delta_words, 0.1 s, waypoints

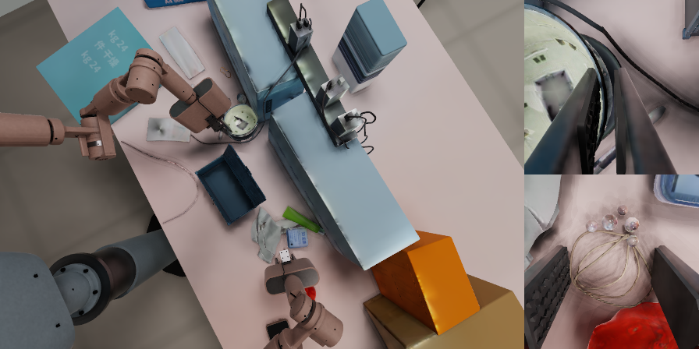R 74 897 -215, -2 100 7, 97 0 23, 50. L -121 815 224, 41 88 -24, -80 22 -55, 7. Camera 911, -1 100 9, 100 1 0

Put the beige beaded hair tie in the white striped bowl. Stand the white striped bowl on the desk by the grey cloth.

R up 1 away 1 cw 1 close 13 L left 22 up 47 away 2 tipright 1 close 7
